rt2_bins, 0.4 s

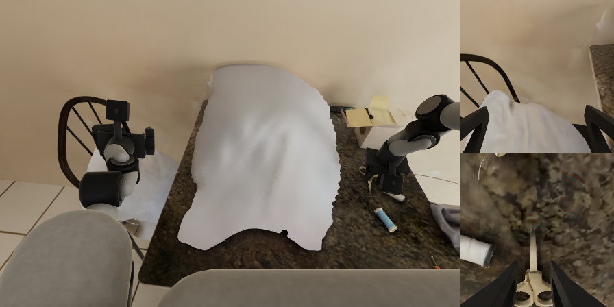R 481 -358 24, 0 0 -100, 34 94 0, 29. L 537 327 172, 96 13 -23, 9 -98 -17, 89. Base. Camera 65 62 560, 70 0 -71, 0 -100 0

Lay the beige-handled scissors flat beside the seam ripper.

0 128 128 122 128 128 128 170 128 128 128 128 128 128 2 128 128 128
